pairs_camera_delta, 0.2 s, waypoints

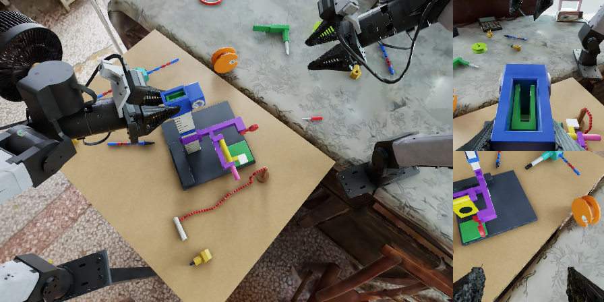R 178 -200 579, -78 22 59, 1 -93 37, 60. L -103 -89 527, 90 -24 35, 37 86 -36, 30. Camera 709, -2 -37 -93

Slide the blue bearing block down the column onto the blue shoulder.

R: position x=+0 y=+0 z=+0 rotation rx=+0.0 ry=-0.1 rz=+0.0 grip=+1 | L: position x=-1 y=+6 z=+16 rotation rx=-1.6 ry=-0.9 rz=+0.4 grip=-4
